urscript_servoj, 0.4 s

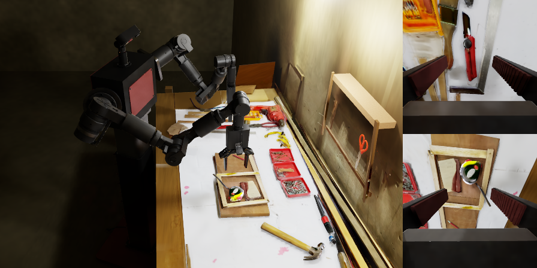R joints -27 87 101 -69 9 127 81, 544 -152 156, 0 0 -100, -86 -52 0, 85. L joints 50 85 -87 -115 -35 142 -74, 360 384 71, 0 0 -100, 35 -94 0, 86. Camera 862 -1473 1265, -28 78 -56, 94 34 0
servoj([-0.4713, 1.5205, 1.7634, -1.2041, 0.1610, 2.2115, 1.4056]) # right
rq_move(3) # right
servoj([0.8809, 1.4861, -1.5204, -2.0042, -0.6116, 2.4768, -1.2838]) # left
rq_move(0) # left

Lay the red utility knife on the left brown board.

rq_move(0) # right
servoj([0.9140, 1.4907, -1.5000, -2.0010, -0.5877, 2.4370, -1.2750]) # left
